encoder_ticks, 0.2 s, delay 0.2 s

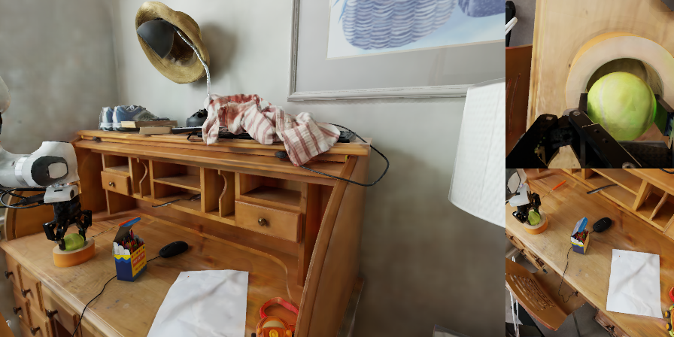R joints 29 27 2 -124 -6 151 109, 474 298 59, 0 -1 -100, 96 28 0, 64. Camera 246 -671 478, 77 61 -20, 63 -78 0
2382,2353,2076,636,1985,3768,3289,64

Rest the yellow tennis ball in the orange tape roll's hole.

2377,2365,2081,648,2003,3770,3267,24
